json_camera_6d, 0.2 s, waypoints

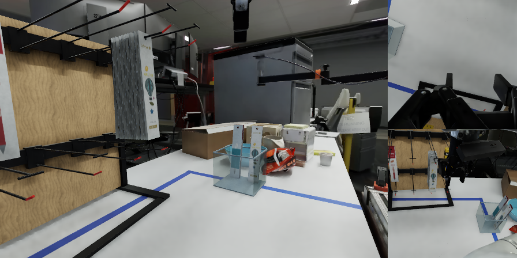R 75 -157 313, 1 99 14, -21 14 -97, 53. Camera 267, -2 -99 -13
{"arm": {"position": [0.075, -0.157, 0.313], "rotation": [0.978, 0.021, -0.209, -0.210, 0.135, -0.968], "gripper": 0.053}}

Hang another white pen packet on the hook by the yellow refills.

{"arm": {"position": [0.121, -0.144, 0.338], "rotation": [0.997, 0.036, -0.061, -0.065, 0.130, -0.989], "gripper": 0.053}}
